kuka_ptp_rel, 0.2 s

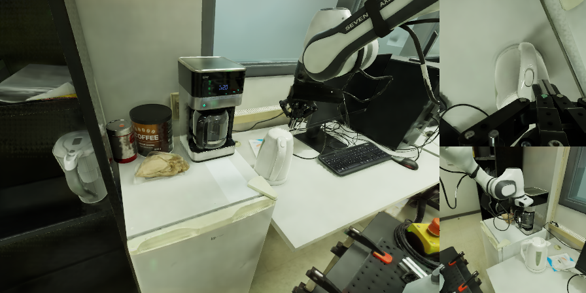R joints -15 1 3 -134 -7 142 36, 527 -116 338, 10 -7 -99, 66 75 1, 0. Camera 162 498 659, 65 -53 -55, -59 -80 7

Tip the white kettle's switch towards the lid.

PTP_REL {A1 -0.11, A2 1.15, A3 -0.34, A4 0.97, A5 -0.50, A6 0.26, A7 0.79}
GRIP(0.0)
